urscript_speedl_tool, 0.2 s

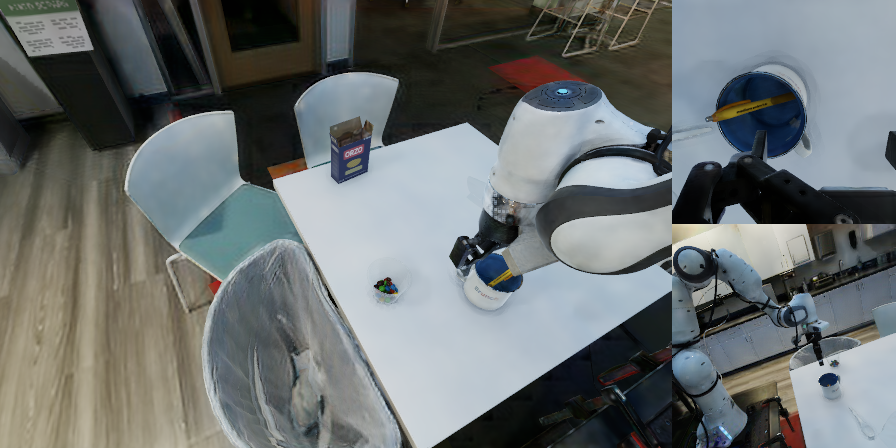R 293 508 342, 14 99 2, -95 14 -28, 88. Camera 662, 2 76 65, 100 -2 0

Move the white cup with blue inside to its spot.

speedl(in_tool([-0.002, -0.033, 0.017, 0.00, 0.00, 0.00]), a=5)
rq_move(0)
